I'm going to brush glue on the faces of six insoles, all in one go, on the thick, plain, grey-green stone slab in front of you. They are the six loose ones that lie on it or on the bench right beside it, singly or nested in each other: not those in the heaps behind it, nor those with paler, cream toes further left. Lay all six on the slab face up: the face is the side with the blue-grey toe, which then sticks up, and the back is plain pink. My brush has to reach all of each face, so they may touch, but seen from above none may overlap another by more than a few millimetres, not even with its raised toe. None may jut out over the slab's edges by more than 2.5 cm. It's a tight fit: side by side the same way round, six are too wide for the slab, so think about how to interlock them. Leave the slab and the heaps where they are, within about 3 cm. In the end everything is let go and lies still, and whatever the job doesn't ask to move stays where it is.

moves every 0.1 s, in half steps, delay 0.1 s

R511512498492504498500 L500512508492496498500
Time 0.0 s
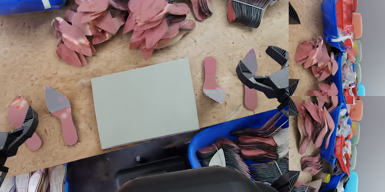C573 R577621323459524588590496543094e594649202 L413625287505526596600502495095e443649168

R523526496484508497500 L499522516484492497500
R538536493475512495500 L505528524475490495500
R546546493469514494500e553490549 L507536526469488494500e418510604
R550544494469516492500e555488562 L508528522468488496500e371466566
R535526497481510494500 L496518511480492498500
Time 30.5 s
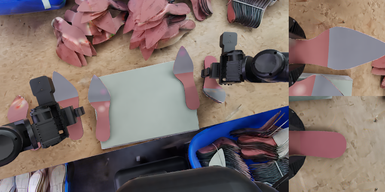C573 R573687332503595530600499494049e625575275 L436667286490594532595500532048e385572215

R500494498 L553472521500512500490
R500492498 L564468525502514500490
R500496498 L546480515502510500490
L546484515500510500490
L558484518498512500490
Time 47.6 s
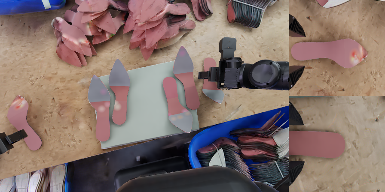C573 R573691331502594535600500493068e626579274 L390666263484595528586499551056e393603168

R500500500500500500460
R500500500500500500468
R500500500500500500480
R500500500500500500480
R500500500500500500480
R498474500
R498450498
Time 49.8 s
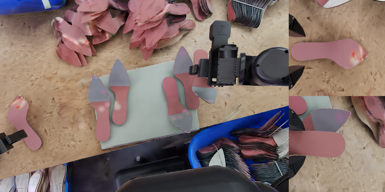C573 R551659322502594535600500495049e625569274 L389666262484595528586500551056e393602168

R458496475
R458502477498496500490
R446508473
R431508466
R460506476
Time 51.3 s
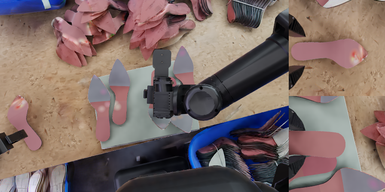C573 R512664304500594535600500499049e586572297 L389666262484595528586500551056e392601168

R438512471500496500490
R461508482
R470506486
R470506486
R469506483
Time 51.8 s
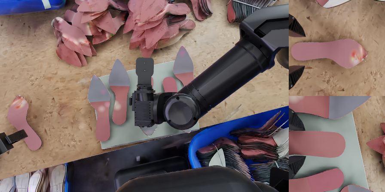C573 R501666299500594535600500500049e573575299 L389666262484595528586500551056e392601168

R476506489
R481504492
R485504493
R487502493
R491502494
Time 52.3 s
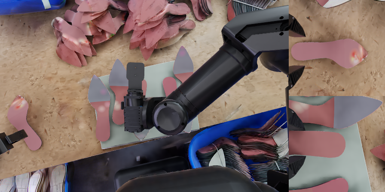C573 R495668296500594535600500501049e567577299 L389666262484595528586500551056e392601168

R491502496
R491504494
R491502494
R495502497
hold
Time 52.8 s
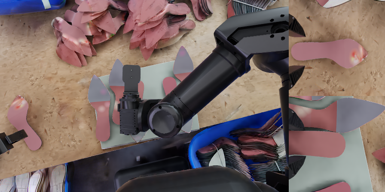C573 R493668295500594535600500501049e564578299 L389666262484595528586500551056e392601168

hold
hold
R504512501 L502520500500500500519
R506524499 L504540503500500500519
R506538499 L506560499500500500515
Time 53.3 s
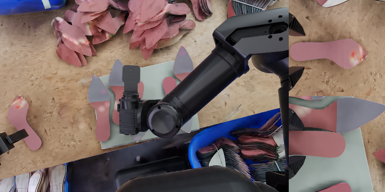C573 R493670295500594535600500500049e563579299 L389668263484595528586500551063e393602168

R502542500 L505566497500500500506
R502534500 L505554495
R502520500 L503544496
R500512502e506514499 L500538498
R500508502e506512499 L501536496
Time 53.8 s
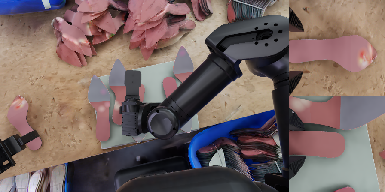C573 R493677295500594535600500500049e562583299 L390681263483594529586500551074e393604168

R502506500 L500530498
R502504502 L500524500
R502504502 L500518500
L500510498
L500510498
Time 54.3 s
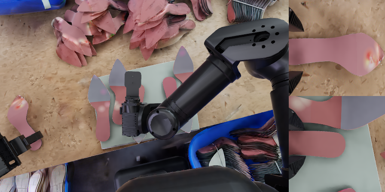C573 R494678294500594534600499500049e562585299 L390687263484594528586500551074e393604169

L500512500
L500514498
L500512500
L500512500
L500508500
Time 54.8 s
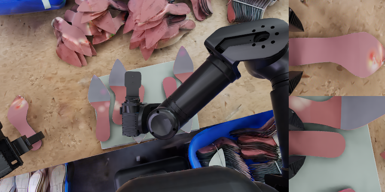C573 R494678295500594535600500501049e562585299 L390690263484594528586500551074e393605169

L500504498
hold
hold
R500500500500500500514 L500500500500500500460
R500500500500500500508 L500500500500500500460
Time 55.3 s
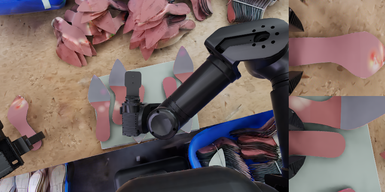C573 R494678295500594535600500500049e562585299 L390690263484595528586500551071e393605169

R500500500500500500506 L500500500500500500460
L500502500500500500474
L500502500500500500474
L500500498498500500474
R502482502499498506500 L506476501498500498490
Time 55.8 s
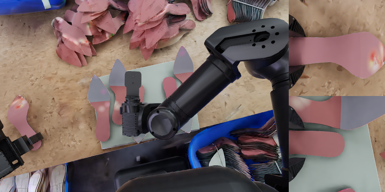C573 R494678295500594535600500500056e563585299 L390690263484595528586500551054e393604169

R505462505497498514500 L510452502501500496490
R505454507498498520500 L520436510504504491490
R507460505498496522500 L532436513505506485490
R509466504498496522500 L536436515505506485490
R505478503499498514500 L521462508504502493490
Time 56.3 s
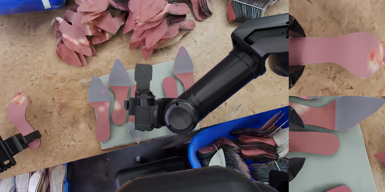C573 R495671297486593533599514502056e575582299 L396678264493595530587491549054e393603169

R504480501497498514500 L529468510502504488490
R505476503496496520500 L549460512504506480490
R509472508498498522500 L551452518506508479490
R509472506497498524500 L555456519506508479490
R509472506497496524500 L557458520507510477490
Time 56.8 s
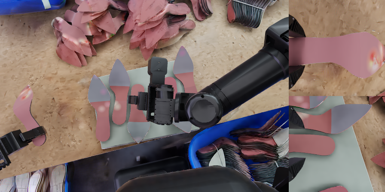C573 R497664298468590530594533503056e593581295 L409667268512594533586474543054e392602170

R511474506498498522500 L554464517504508478490
R511476506498498522500 L551468518504508478490
R511476504497496524500 L557468520507508475490
R511478506498498522500 L552472515504508478490
R511478506498498522500 L554474515504508478490
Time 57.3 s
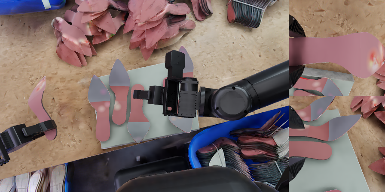C573 R499659300450582527586551505056e609581288 L422659271532588536582455536054e390600173

R511476506497498524500 L562472518505510475490
R511480506498498520500 L552478515504508478490
R511480506498498522500 L552480517504508478490
R511478508497498526500 L562476518505508475490
R512484511498498520500 L552480515504506478490
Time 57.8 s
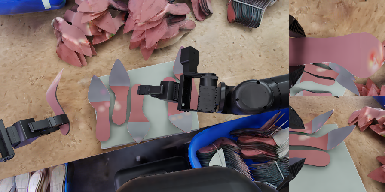C573 R501653302433570524573568505056e622582279 L437653276553577537573437527054e388598177

R513484509498498520500 L552480515504508478490
R512478511497498524500 L562478517505510475490
R512484511496500520500 L550482514504508480490
R513484509498498520500 L551484512502506480490
R511480506497496526500 L562478517505508475490
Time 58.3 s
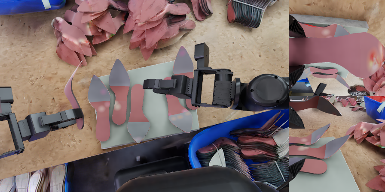C573 R503647304420556522558581505056e630583270 L451647280570562536559422520054e385594184

R512486511496500520500 L553484513504508478490
R512486511496500520500 L553484511502508480490
R511478508497498526500 L562480515505510476490
R514486511498498520500 L553486511504510480490
R513486509496498520500 L553490509502508480490
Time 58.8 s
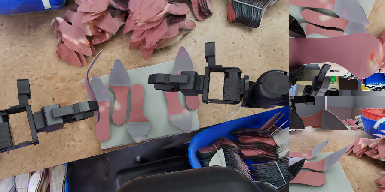C573 R506642306409537519539592504056e634584264 L466641284584543533542410511054e383584196

R513480509497498524500 L561484512503508476490
R513486509496498520500 L554488507502510480490
R511486508496498520500 L555486509502510480490
R511482508498498522500 L556484515504508478490
R511486508496498520500 L553486513504508480490
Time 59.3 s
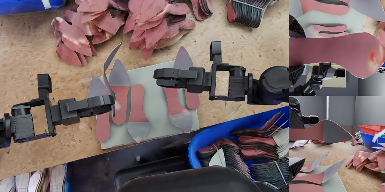C573 R509637308403519516519598503056e634585263 L480636288593524528523403505054e384575212

R505494503498498510500 L529496506500504488490
R502494502498498508500 L524496505500504490490
R502490500498498512500 L527492507502504488490
R504494503498498510500 L527492507502504490490
R502496500498498508500 L521494506502502492490
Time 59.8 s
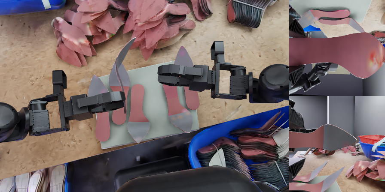C573 R511634310401507515507600501056e634586263 L489633289597511524510401502054e387575224

R500496500499498506500 L517494506501502494490
R500498500499498504500 L515494505501502494490
R500498500499500504500 L513496505
R500496498499500504500 L513496505501502496490
R500496498499498506500 L514494503501502494490
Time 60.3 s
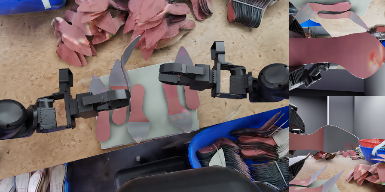C573 R511633310401502515503600501056e634586264 L492632291597506522506400501054e388575228

R500496498 L513496505
L508500502
L504498501
hold
hold
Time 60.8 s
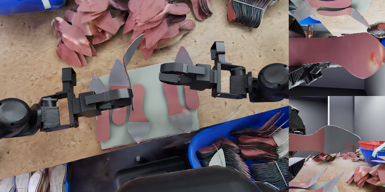C573 R512632310401501514501600500056e633586265 L493631291597504522504400501054e389576229

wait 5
R471500494500500502516
R441498488500500502516
R429498480500498502512
R436498483500498502505
R446498485
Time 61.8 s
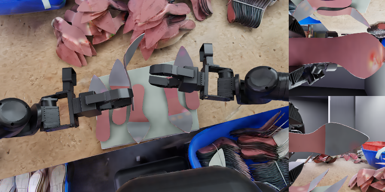C573 R501632308401500513500600501070e629588270 L494631291597504522504400501054e389576229

R455498489
R465498491
R473498493
R479498494
R482498496
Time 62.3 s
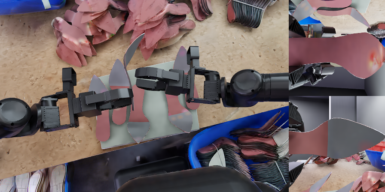C573 R491632306401499513499600501071e623589276 L494631291597504522504400501054e389576229

R484500497
R486500497
R488498498
R488498498
R486498497
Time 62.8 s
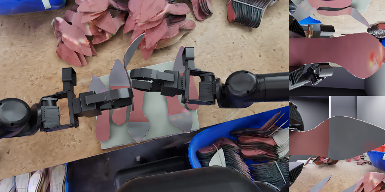C573 R488632305401499513499600501071e621590278 L494631291597504522504400501054e389576229

R490500498
hold
hold
hold
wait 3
R500500500502500500460
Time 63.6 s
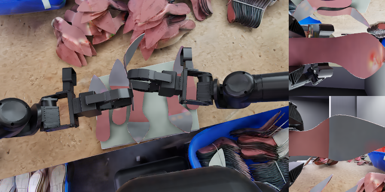C573 R486632305401499513499600500071e620590279 L494631291597504522504400501054e389576229

R500500500502500500460
R500500498500500500464
R500500500500500500479
R500500500500500500479
R500500500500500500479
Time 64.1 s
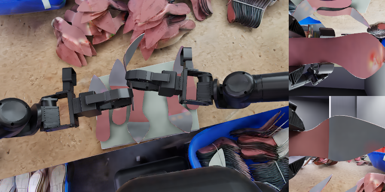C573 R486632305401499513499600501050e620590279 L494631291597504522504400501054e389576230

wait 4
L500500500500500498518
L500500500500500498518
L500500500500500500515
L498502502500500500507
hold
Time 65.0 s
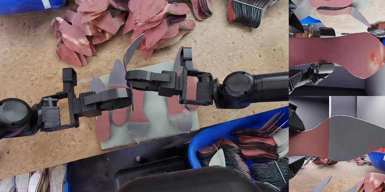C573 R486632305401499513499600501050e620590279 L494631291597503522503400501070e389576230

hold
hold
hold
L471500494
L442500486
L454502497
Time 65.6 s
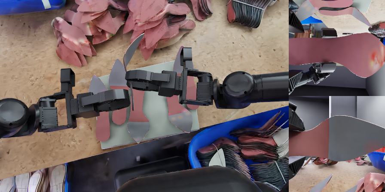C573 R486632305401499513499600501050e620590279 L488631289598503521503400501071e388576227

L454500495
L439498488
L422500491
L454500497
R504506501502500492490 L479500504502496509500
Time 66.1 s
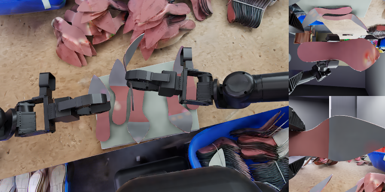C573 R486632305401499513499600501050e620590279 L476631287598503521503400501071e385577218

R508514500502502482490 L491500502505496517500
R516520501504504472490 L485496505509494524500
R518526502505504466490 L481496504510494531500
R520526504505504464490 L478494506512494533500
R520524502505502464490 L480492506512494533500
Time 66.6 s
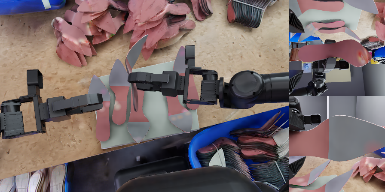C573 R489638305404521516522598502050e623587277 L472633288594523526525403496071e383577209

R520524502505502464490 L480492506512492533500
R520524502505504464490 L480490506514492533500
R518524502505504466490 L480490506514494533500
R518526502505504466490 L482492507514494533500
R518528500505504464490 L482492507512494533500
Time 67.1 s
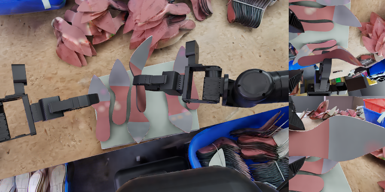C573 R495646307416551521553585505050e623582277 L466633289580548535555417490071e383581197

R516526499505502464490 L483492505512494533500
R516526499503502464490 L481492504514494533500
R516526501503502464490 L483494505514494533500
R516526499505502464490 L482494507512494533500
R516526501505502464490 L482494507512494533500
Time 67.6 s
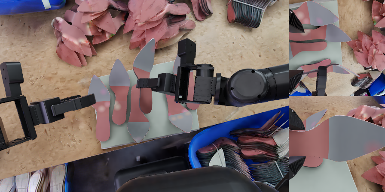C573 R500654307439575525578562505050e617578283 L460634291559567545579440487071e383584193

R518528500505502464490 L480494506512494533500
R518528502506504462490 L481494504512494533500
R520528504506504462490 L482494507514494533500
R518528504505502464490 L483496505511494535500
R511516504502502478490 L494498501506498520500
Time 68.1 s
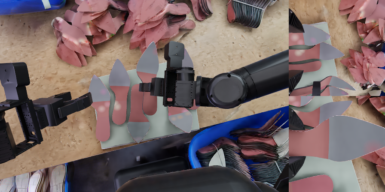C573 R505661307468590530594532504050e603574291 L454633292533576556594468488071e383582194

R510514502502502482490 L494496501507498518500
R513516505502504478490 L487498504508496522500
R512518502503502476490 L491498502506498520500
R505510503503500486490 L496498501504498511500
R505508503502500490490 L496498501502498509500
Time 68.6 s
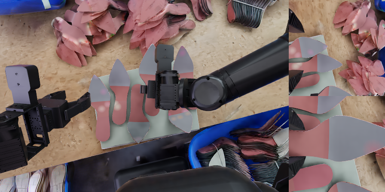C573 R508666308486594532599514503050e592573296 L451633293517578561599486490071e383578197

R509508504502502488490 L496500501504498511500
R507510504503502486490e480510506 L494500501504498513500
R507510504501502486490e480514506 L496502499504498511500
R504510501500502488490 L494502501504498511500
R504508501502500490490 L496502499502498511500
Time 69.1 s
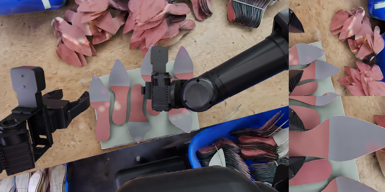C573 R510668308497594534600503501050e588574297 L449632294508577564600496491071e383576198

R502504500
hold
hold
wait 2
R502512500498502500490
R502524500
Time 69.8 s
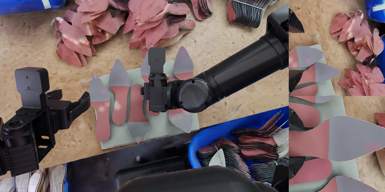C573 R510669308500594534600500501050e585575298 L449633294505576564600500492071e383575200

R502532500
R500528500
R500524500
R500518498
R500516498
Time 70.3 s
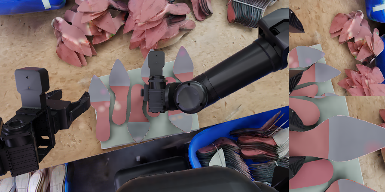C573 R511675308500594533600500501050e584577298 L449633294505576564600500492071e383575200

R500512500
R500512500
R500512500
R500514500
R500508500
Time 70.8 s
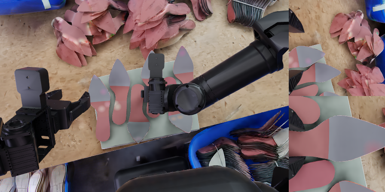C573 R511678308500594533600500501050e583579298 L449633294505576564600500492071e383575200

hold
hold
hold
R498500500500500500514
R500500500498500500508
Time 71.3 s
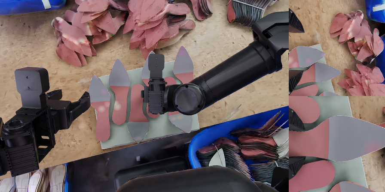C573 R511679308500594533600500501050e583579298 L449633294505576564600500492071e383575200

R500500500498500500506
hold
hold
hold
R504474501502500500500
R508448502
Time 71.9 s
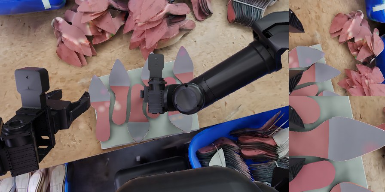C573 R511677308500594533600499501057e586577297 L449633294505576564600500492071e383575200

R524418505505490503500
R541402508509484504500
R561400512516478503500
R573410513520474504500
R585422513521472506500
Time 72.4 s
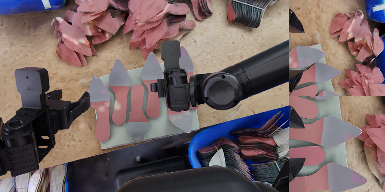C573 R521657311493591540599501514057e602567289 L449633294505576564600500492071e383575200

R591428514521472506500
R595432515522472504500
R595432517521472506500
R593432517521472506500
R593430523523472507500
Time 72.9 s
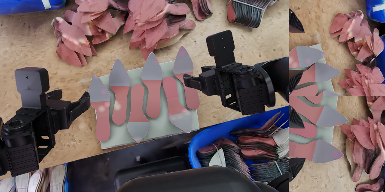C573 R544640314476582552591501541057e635571260 L449633294505576564600500492071e383575200

R555452519515484505500
R520478514507500504500
R500496502
hold
hold
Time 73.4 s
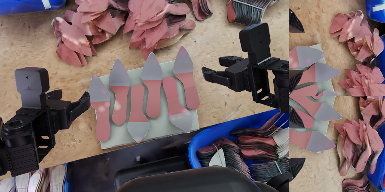C573 R553632316468576556587500549057e642587243 L449633294505576564600500492071e383575200

hold
hold
hold
hold
hold
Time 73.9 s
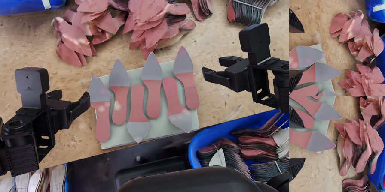C573 R553632316469576556587500549057e642587243 L449633294505576564600500492071e383575200

hold
hold
hold
hold
hold
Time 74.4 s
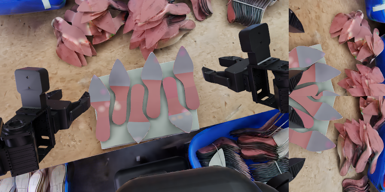C573 R553633316469576556587500549057e642587243 L449633294505576564600500492071e383575200

hold
